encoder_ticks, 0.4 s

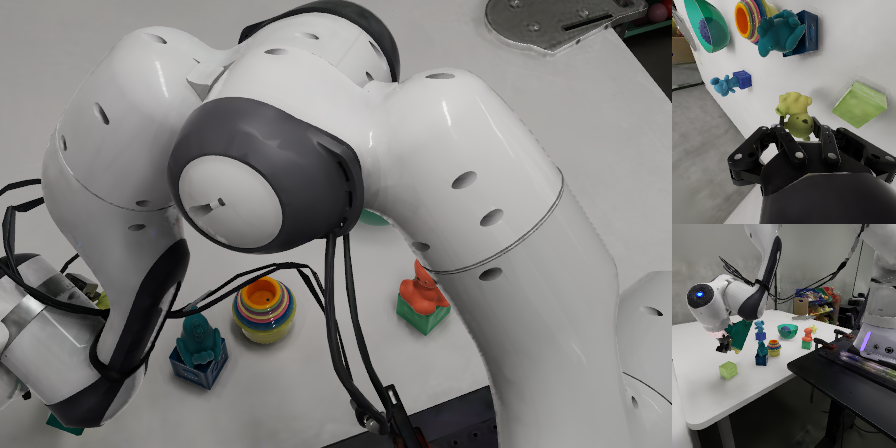R joints 32 45 22 -109 -81 122 76, 469 384 123, 58 -36 -73, -39 67 -64, 51. Camera -180 300 1135, 53 -21 -82, -37 -93 0
2407,2564,2299,803,1124,3431,2912,51

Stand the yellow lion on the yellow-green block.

2495,2534,2286,757,1061,3435,3445,10
